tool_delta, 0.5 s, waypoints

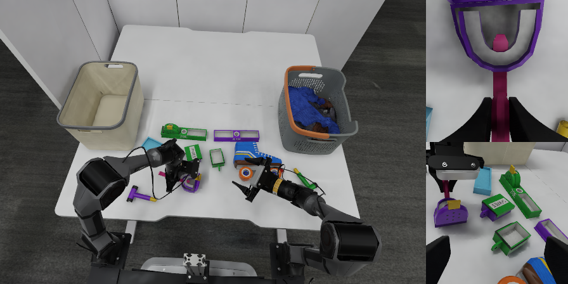R 124 807 351, -75 39 53, 48 -23 85, 90. L -130 918 371, -8 100 2, -14 1 -99, 14. Camera 973, 2 86 51, 100 -2 0

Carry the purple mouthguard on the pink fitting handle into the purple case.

R500500500500500500501 L502500522499499499486
